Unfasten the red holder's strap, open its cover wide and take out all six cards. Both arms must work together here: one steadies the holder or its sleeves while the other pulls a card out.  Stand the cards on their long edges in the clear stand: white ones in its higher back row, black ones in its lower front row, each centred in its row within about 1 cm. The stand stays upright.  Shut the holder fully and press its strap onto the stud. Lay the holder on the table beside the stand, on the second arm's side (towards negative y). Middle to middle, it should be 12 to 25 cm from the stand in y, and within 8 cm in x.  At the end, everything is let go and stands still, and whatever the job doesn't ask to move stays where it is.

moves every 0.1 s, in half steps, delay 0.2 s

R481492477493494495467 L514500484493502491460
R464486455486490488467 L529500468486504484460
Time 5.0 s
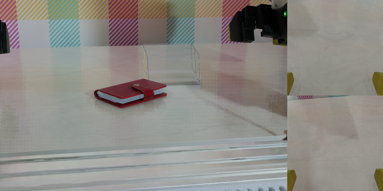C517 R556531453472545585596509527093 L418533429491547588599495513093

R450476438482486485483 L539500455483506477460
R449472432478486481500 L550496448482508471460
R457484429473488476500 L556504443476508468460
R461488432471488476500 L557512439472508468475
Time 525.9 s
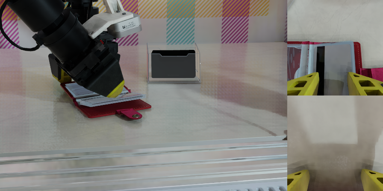C517 R473552422503600505586495550060 L486540393556575534545507411033

R498488498 L501494482500494500500
R498490498 L496498487500492502500
R498490498 L491500493502490502500
R498490498 L489500492502490502500
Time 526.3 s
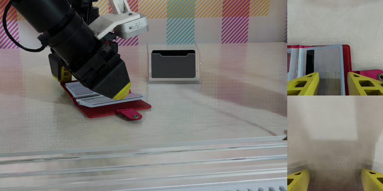C517 R473552422503600505586495550060 L489540391557575533543506410033

R498490498 L489502494502492502500
R498490498 L486502498502492502500
R498490498 L486502500502492500500
R498490500 L486502498502492500500
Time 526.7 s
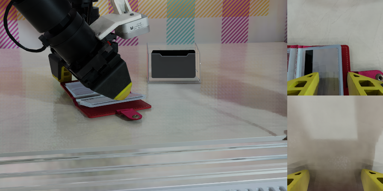C517 R473552421503600505586495550060 L489540391557575533544506410033

R498490500 L486502498502492500500
R498490500 L486502498502492502500
R500490502 L486500498502492500500
R500490502 L490498501502492500500
R500492502 L494494503502494498500
R500492502 L499490506
R500492502 L501492504
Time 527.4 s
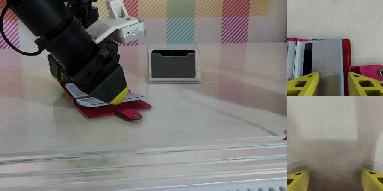C517 R472552421503600505586495551060 L487541390555576534546506411033

R500492502 L502496502
R500494502
hold
hold
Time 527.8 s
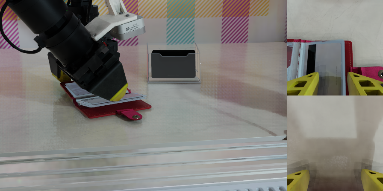C517 R472550421503600506586495551060 L487540391555576535547506412033

hold
L500502500
L500504498
L500504500
L498504502
L497502504
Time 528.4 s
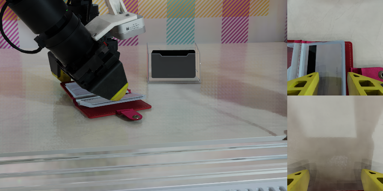C517 R472550421503600506586495551060 L487540391556575535547506412033

L497504506
L497504506
L495504507
L495504507
L495504509
